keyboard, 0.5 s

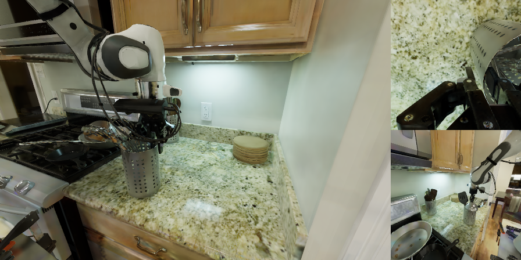R -125 236 472, 1 100 1, -97 1 22, 22. Camera 404, 1 33 94, 100 -2 0

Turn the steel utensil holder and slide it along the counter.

-
